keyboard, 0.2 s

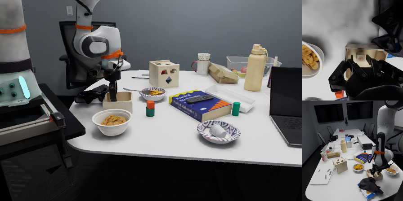R -175 413 981, -1 100 -3, -11 2 99, 54. Camera 449, 0 38 93, 100 0 0

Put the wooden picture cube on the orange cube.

> a1 x4
